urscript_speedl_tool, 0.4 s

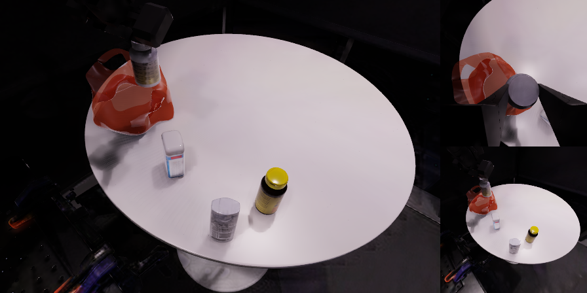R -144 243 482, 25 83 50, 89 1 -45, 35. Camera 478, 4 75 66, 100 -6 0

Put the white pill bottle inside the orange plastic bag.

speedl(in_tool([-0.025, -0.113, -0.006, 0.12, -0.01, -0.17]), a=5)
rq_move(184)
